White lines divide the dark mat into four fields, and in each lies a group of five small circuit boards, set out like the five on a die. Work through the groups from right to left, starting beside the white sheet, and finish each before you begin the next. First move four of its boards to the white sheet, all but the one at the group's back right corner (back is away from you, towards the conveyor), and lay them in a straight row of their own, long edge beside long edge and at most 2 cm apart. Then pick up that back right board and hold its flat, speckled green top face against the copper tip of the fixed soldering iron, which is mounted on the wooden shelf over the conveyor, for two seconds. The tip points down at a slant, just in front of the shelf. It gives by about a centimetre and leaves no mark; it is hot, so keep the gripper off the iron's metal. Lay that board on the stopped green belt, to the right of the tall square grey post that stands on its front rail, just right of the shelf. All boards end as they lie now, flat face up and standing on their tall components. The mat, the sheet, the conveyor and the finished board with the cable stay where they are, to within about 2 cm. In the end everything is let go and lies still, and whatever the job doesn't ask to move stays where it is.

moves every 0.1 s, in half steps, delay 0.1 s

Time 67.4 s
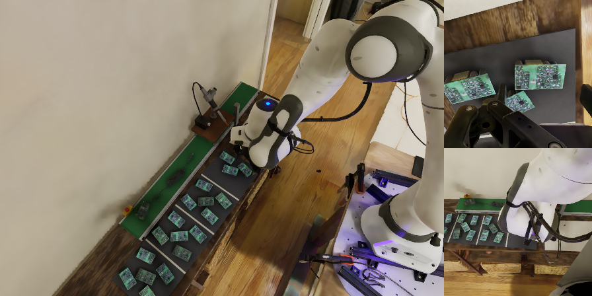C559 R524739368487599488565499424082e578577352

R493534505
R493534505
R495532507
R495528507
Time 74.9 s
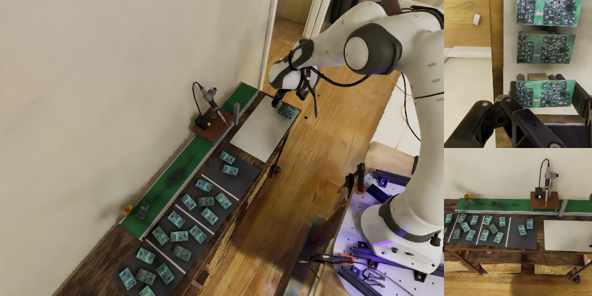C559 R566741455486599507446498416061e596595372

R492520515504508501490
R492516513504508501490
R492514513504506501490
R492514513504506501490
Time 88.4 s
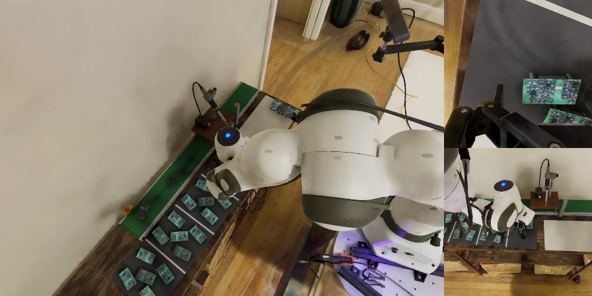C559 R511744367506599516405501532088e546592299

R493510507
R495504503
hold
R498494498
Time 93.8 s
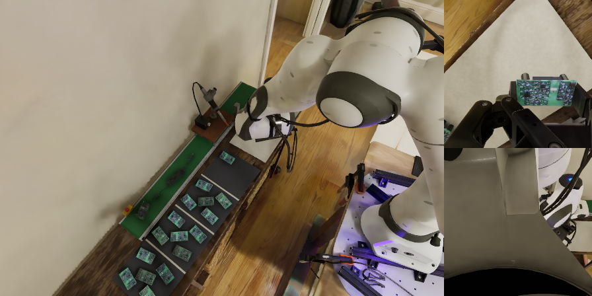C559 R540732406497599515403501477061e563577335

R517492595504456503490
R513494593504458503490
R513496595504458503490
R513500595502456502490
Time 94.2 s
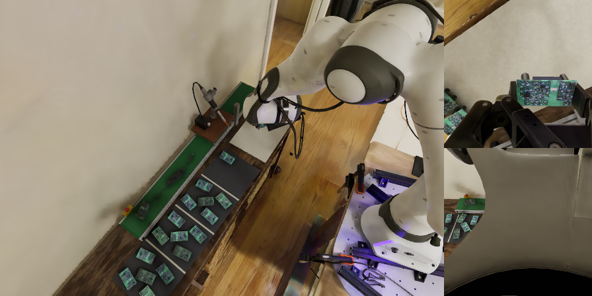C559 R545730418494599515409500459061e571577345

R511504592502458502490
R510508598502458502490
R511512605502458502490
R508516602502460502490
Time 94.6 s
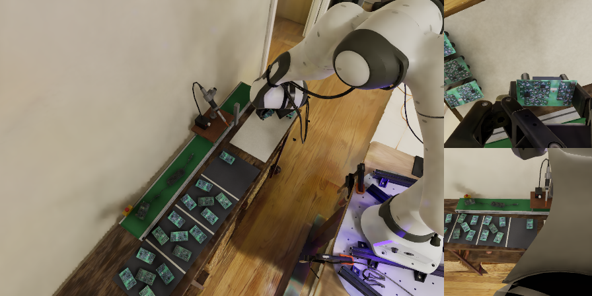C559 R550728429490599513418499443061e577578353

R507518606502460500490
R505520610504458501490
R503522609504458501490
R502528611504464501490
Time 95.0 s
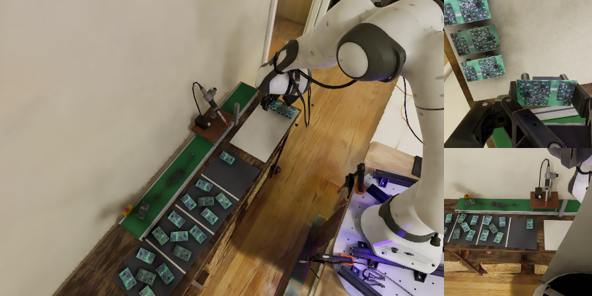C559 R554728442488599510430499428061e583582360

R506536614502472502490
R506540614502476500490
R500538589504482501490
R494552570504488501490
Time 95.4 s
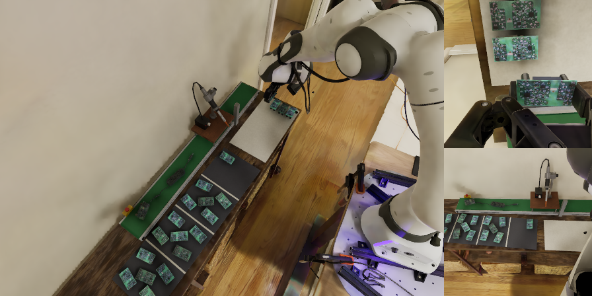C559 R557730457486599508440498420061e586590366

R491560549504492501490
R488560539504492501490
R492558531504492501490
R492552527504494501490
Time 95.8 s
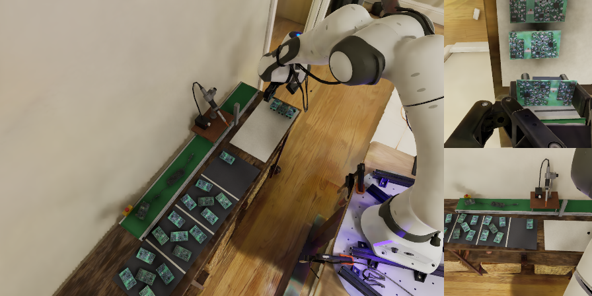C559 R557736460486599508441499419061e587596369

R494540527504494501490
R494534525504494501490
R495530523504494503490
R495526520504494503490
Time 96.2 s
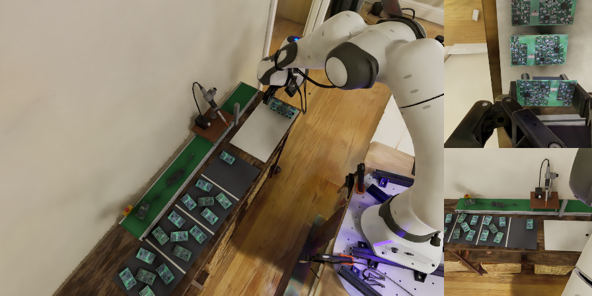C559 R557740460486599508441498419061e587601370

R495526520504494503490
R495526520506494501490
R495524518506496501490
R498524516506496501490
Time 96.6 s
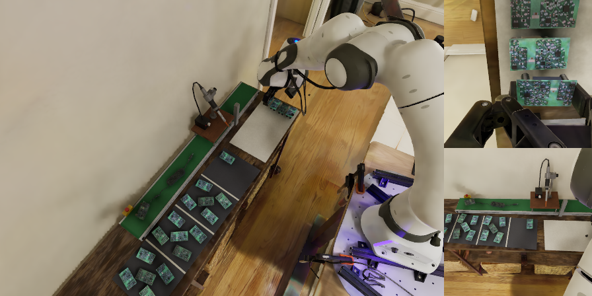C559 R557742460486599507441498419061e587602371

R495522518506496501490
R495518518506496501490
R495516520506496501490
R495514522506496501490
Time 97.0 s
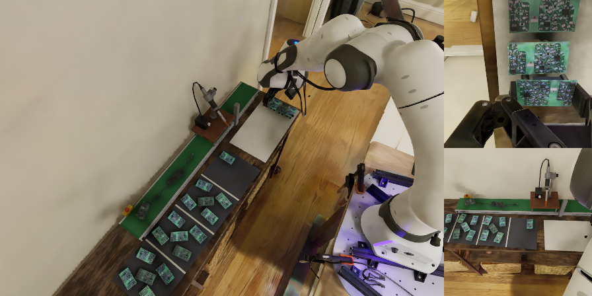C559 R557743459486599507441498419061e587603371

R495514522506496501490
R495514522506496501490
R495514518506496501490
R498512514
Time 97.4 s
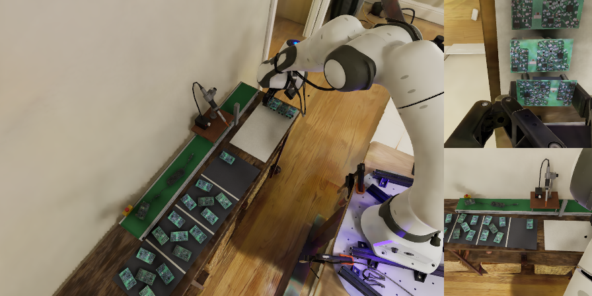C559 R556744461486599508442499419061e587603371

R499508508
R499502504
hold
R498494498
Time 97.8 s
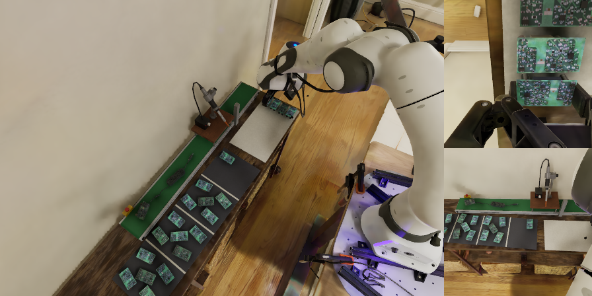C559 R556746462486598510443500418061e588606372

R501496496
R501496496
R503496496
R503496496
R501496496
R501496496
R501496496
R501496496
R501496496
R501496496
R503496496
R503496496
R503498494
R503498494
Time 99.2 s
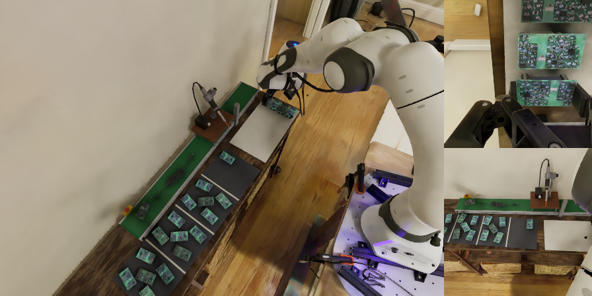C559 R556745463485598510443500418061e588606372

R503500494
R503500494
R501500496
hold
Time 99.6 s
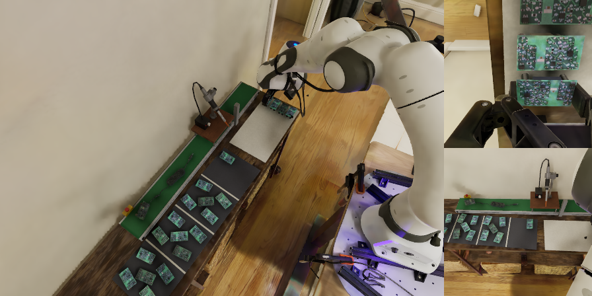C559 R556745462486598510443500418061e588605372

hold
hold
hold
R500500500500500500515
R500500500500500500515
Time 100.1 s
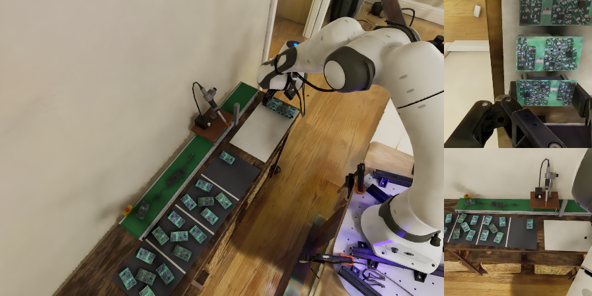C559 R556745462486598510443500418061e588605372

R500500500500500500515
R500500500500500500509
hold
hold
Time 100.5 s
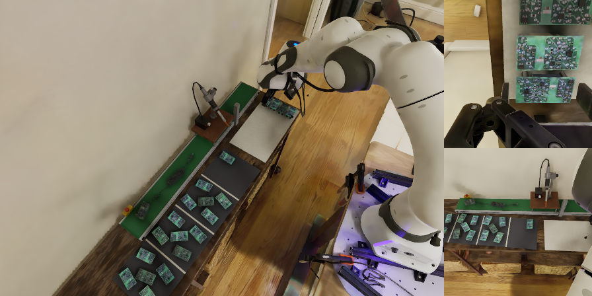C559 R556745462486598510443500418076e588604372

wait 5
R503482496
R503462490
R493440475
R484422459
R471432437
R461448420
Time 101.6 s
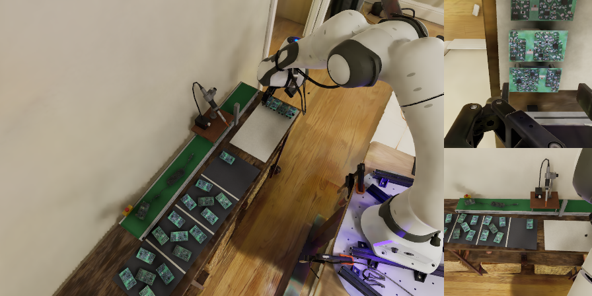C559 R555738459485598509444499417076e587598370

R458466409
R471482433
R471492435502506500500
R471494437502508500500
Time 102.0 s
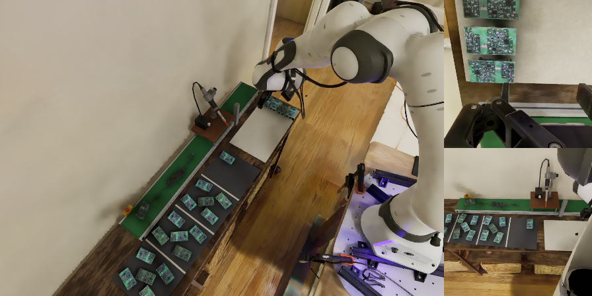C559 R548733446486599508446499416076e583588364

R463494430502508502500
R467494447504508503500
R464492442504508503483
R460490438504508503483
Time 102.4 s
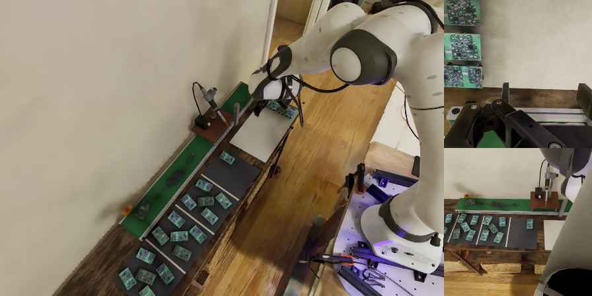C559 R544733437487599507446499416075e580585360

R456490429503508505484
R463490444503508505500
R462490442503508505500
R460490438503510505500
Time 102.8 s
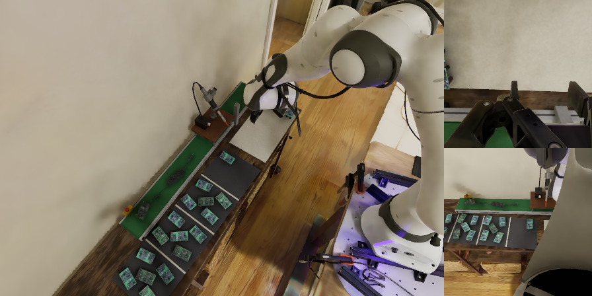C559 R538733427487599507446499416059e577582356

R455490431503510505500
R461490446504508503500
R459490444504508503500
R456488441504508503500
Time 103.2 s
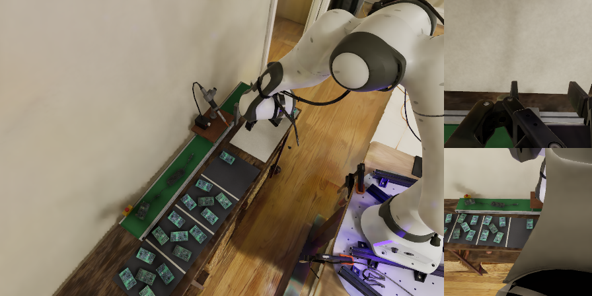C559 R533733416486599507446499416059e575580352

R451490432505508505500
R461490448505508505500
R457490445505508505500
R456490443503508505500
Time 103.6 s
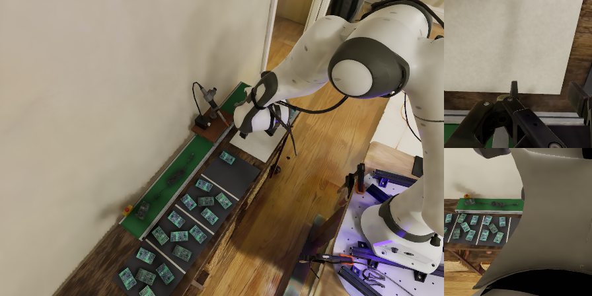C559 R527733406486599508446499416059e571578347

R448488436503510505500
R456488451503508505500
R451490449503508505500
R447490448505508505500
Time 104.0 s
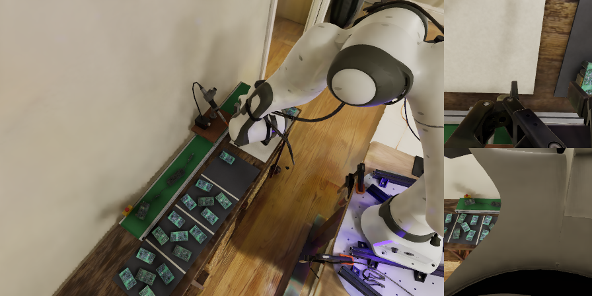C559 R521732396486599508446499416059e568577342

R445490448505510507500
R454492457505508505500
R458496466503508505500
R463500475503508505500
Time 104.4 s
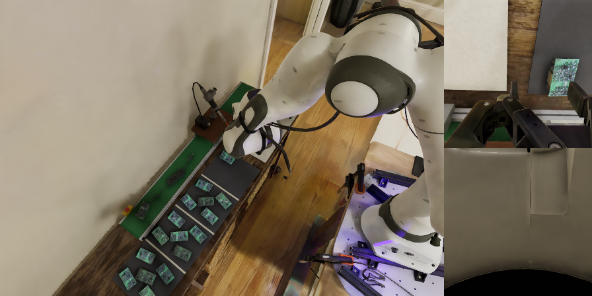C559 R513732386484598509446499416059e564577337

R468502483503508505500
R471504490505508505500
R475506492505510505500
R478512497503510505500
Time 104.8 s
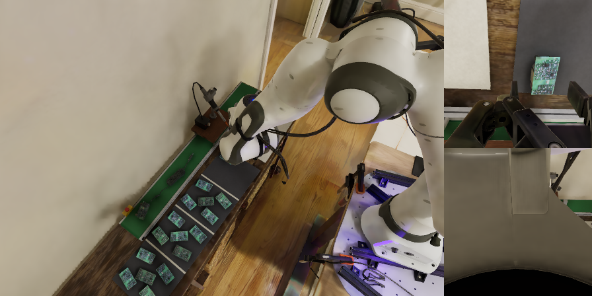C559 R510732383484598509446499416059e563577335

R482518499504508503500
R482522501504508503500
R481528503504508503500
R481528505504508503500
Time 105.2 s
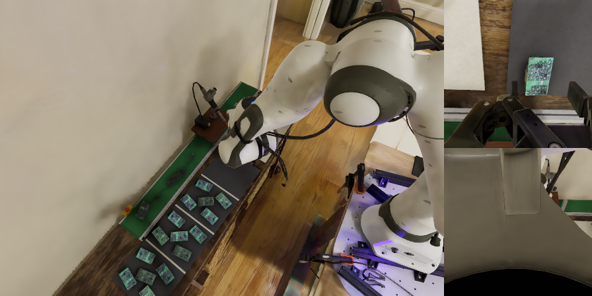C559 R509733381484598509446499416059e562577334

R480524509503508505500
R478520513505508505500
R478516515505508505500
R476514515503510505500
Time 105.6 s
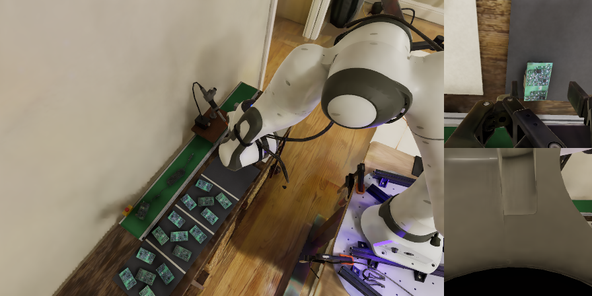C559 R510734380485598509446500416059e561578333

R476512513503508505500
R476512513503508505500
R478512511503506505500
R485512508502506502500
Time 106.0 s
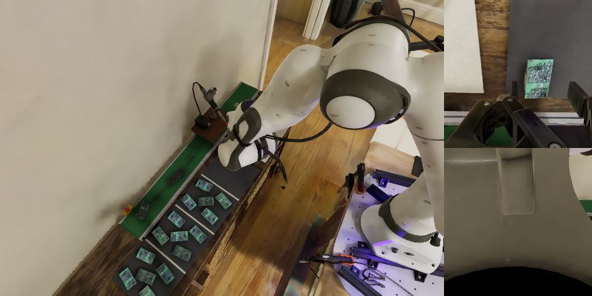C559 R508734381484598511444500417059e561579334

R491510505
R495504503
hold
R502494502
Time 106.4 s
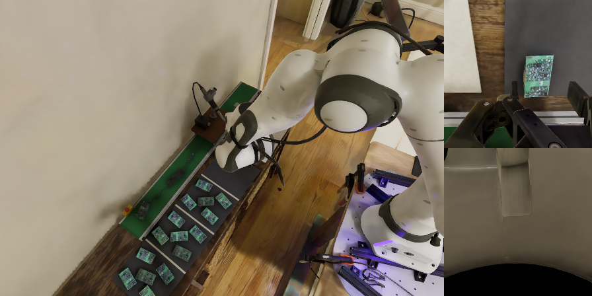C559 R506737381483598511442500418059e560581334

R504494503
R506494501
R504494501
R504494499
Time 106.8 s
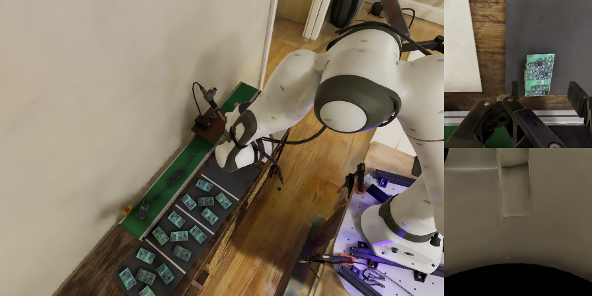C559 R506737382483598512442500418059e559582334

R503494496
R503496496
R503496496
R503496496
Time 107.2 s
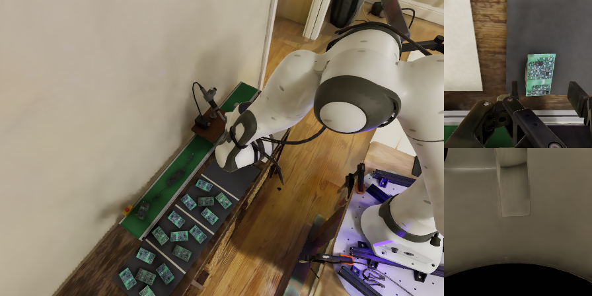C559 R506736382483598512442500418059e559582334

R505496497
R505496497
R505496497
R505496497
R505498497
R505498497
R505500497
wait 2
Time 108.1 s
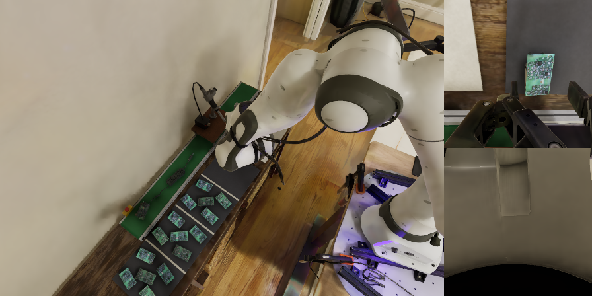C559 R507736382483598512442500418059e560581333

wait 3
R495514503
R491526505
R491528507
R491536507
R489544507
R487546508
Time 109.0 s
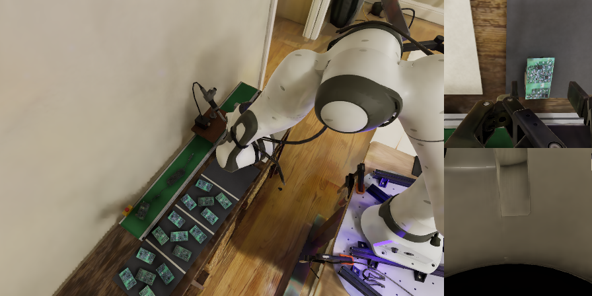C559 R508737381484598511442500418059e559582334

R484548510
R482546512
R480544513
R484538514503500505500
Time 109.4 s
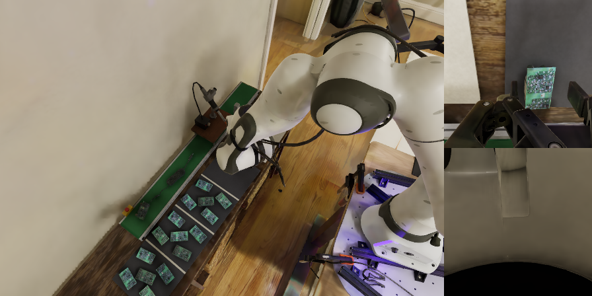C559 R508740380485598510443500418059e559584334

R488534512503500507500
R488530512503500507500
R488526512
R488522514
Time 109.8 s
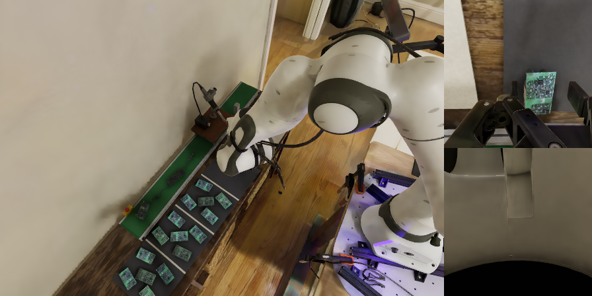C559 R509742380484598510442499419059e558585336

R486520514
R486520512504496503500
R484520512504496503500
R486520512
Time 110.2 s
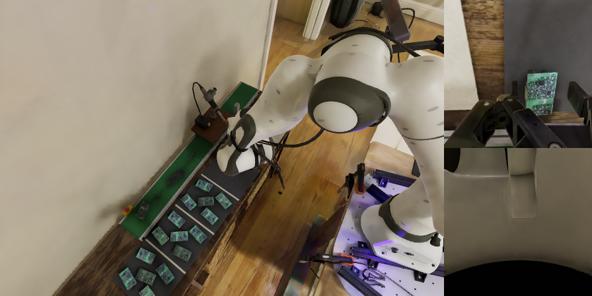C559 R508743380484598511441499419059e558586336

R490516511
R495512509
R497504506
hold
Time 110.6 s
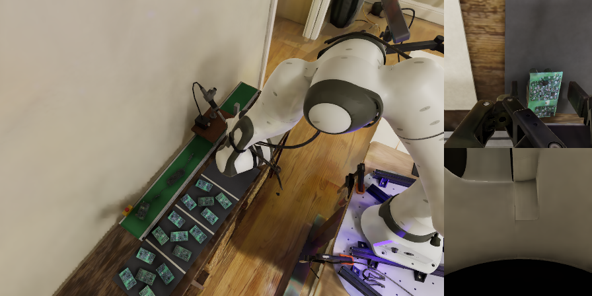C559 R507746382483598512442500418059e558589338

R498494498
R501494496
R503494494
R503494496
R503494496
R503494496
R503494496
R503494496
R503494496
R503494496
R505496495
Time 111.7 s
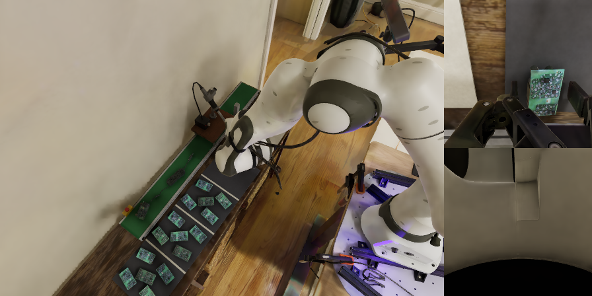C559 R506745382483598512443500418059e558589338

R505496495
R507498495
R505498495
R505500497
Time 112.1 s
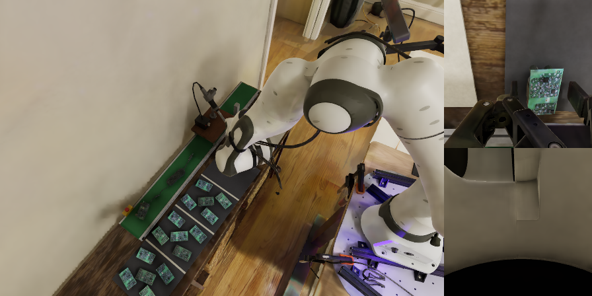C559 R507745382483598512443500418059e558589338

hold
hold
hold
hold
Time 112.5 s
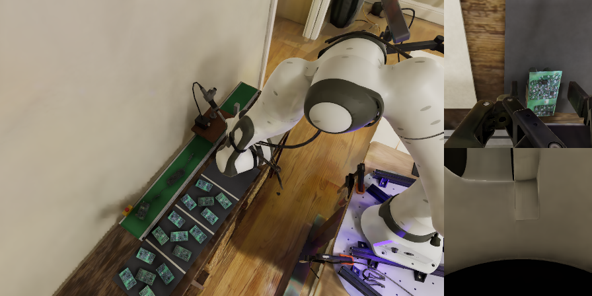C559 R507745381483598512443500418059e558588338

hold
R500500502500500500460
R500500502500500500460
R500500502500500500460
R500500502500500500460
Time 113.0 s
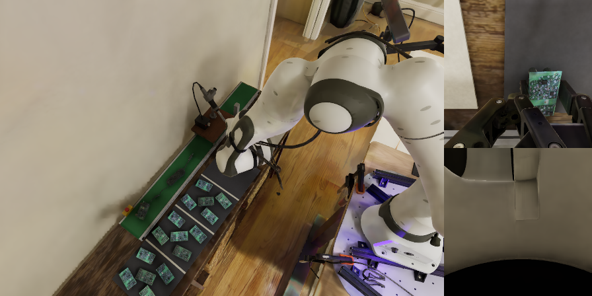C559 R507745381483598512443500418036e558588338

R498500502500500500467
R498500502500500500467
R498500502500500500467
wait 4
R502478498
R505456495
R512422504500502500490
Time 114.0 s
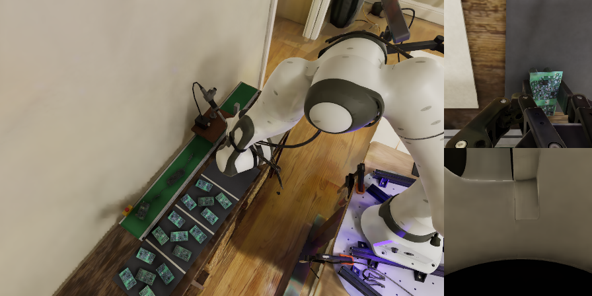C559 R507744382483598512443500418033e559586337

R521394511500504500490
R536398529500508500490
R548412543498510500490
R556436548498510500490
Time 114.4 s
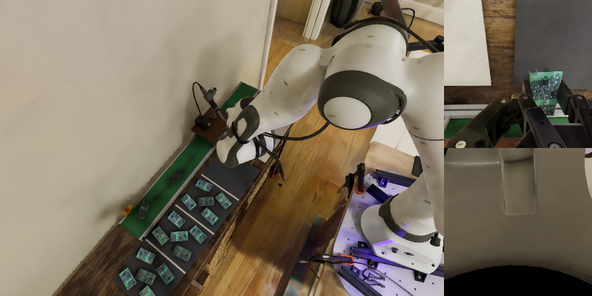C559 R509730387483598513440500420033e562578334

R546466535498506500490
R536482533
R526490532
R522492533
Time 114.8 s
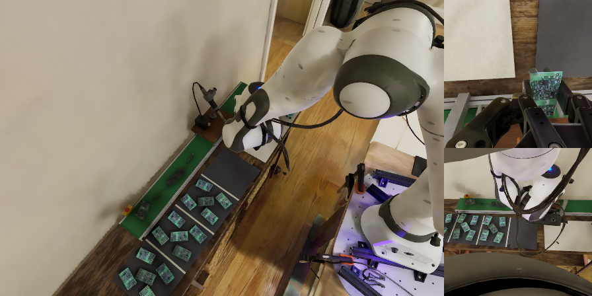C559 R514725392484598513437499422033e566573334

R516490529
R506490529
R496490526
R490492527500494502490
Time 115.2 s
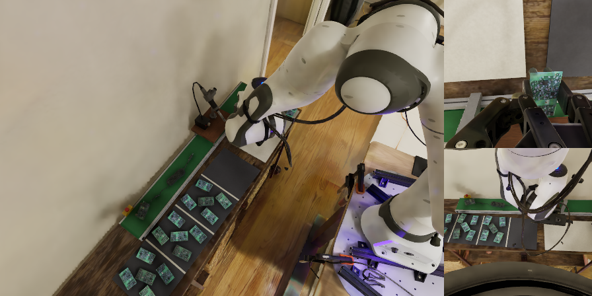C559 R517724396484598513436500423033e568572336

R486494526
R482498526
R480500525
R479502523
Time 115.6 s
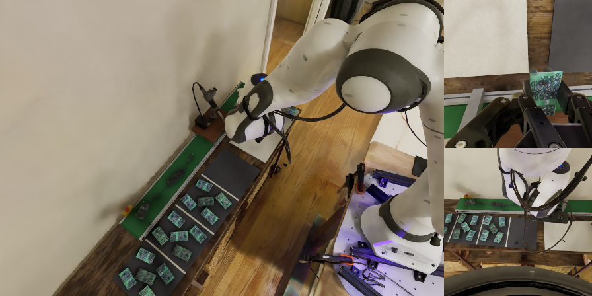C559 R516722398484598512437499423033e568572336

R483504520
R485508518
R490510515
R490510515
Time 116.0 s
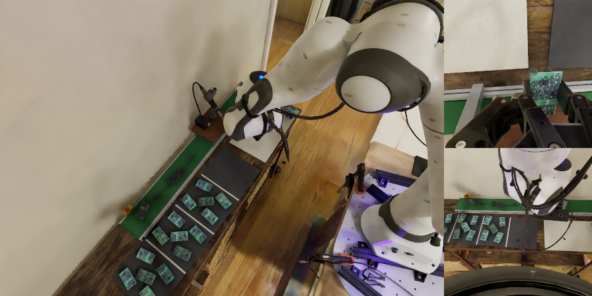C559 R515722399484598512437499422033e568572336

R490510513
R490510513
R492512513
R494512511
R499510510
R499508506
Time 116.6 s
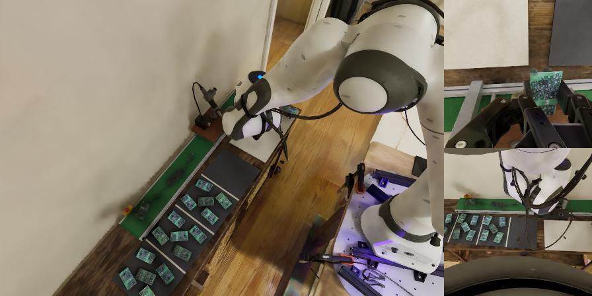C559 R514722400483598512438499422033e567573336

R499502504
hold
R498496498
R499496496
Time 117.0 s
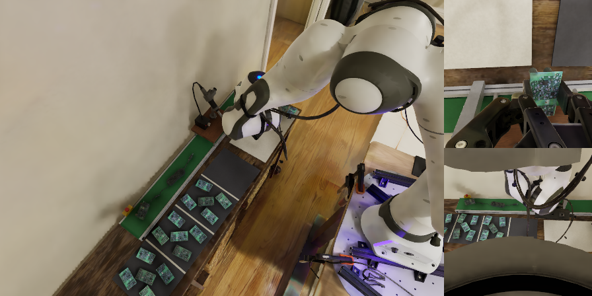C559 R513724401484598512438499421033e567574337

R499496496
R499496496
R501496496
R501496496
R501496496
R502496498
R502496498
R502496498
R502496498
R502496498
R502496498
R502496498
R503498496
